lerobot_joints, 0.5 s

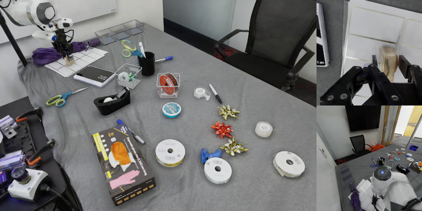R joints 45 39 1 -109 -2 148 20, 432 451 54, 0 0 -100, -44 90 0, 42. Camera 265 -721 615, 40 62 -67, 81 -58 -6
{"j1.pos": 45.3, "j2.pos": 38.7, "j3.pos": 0.8, "j4.pos": -109.2, "j5.pos": -1.7, "j6.pos": 148.0, "j7.pos": 20.0, "grip.pos": 48}

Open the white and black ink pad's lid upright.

{"j1.pos": 41.2, "j2.pos": 34.5, "j3.pos": 3.3, "j4.pos": -110.1, "j5.pos": -0.7, "j6.pos": 143.7, "j7.pos": 11.2, "grip.pos": 70}
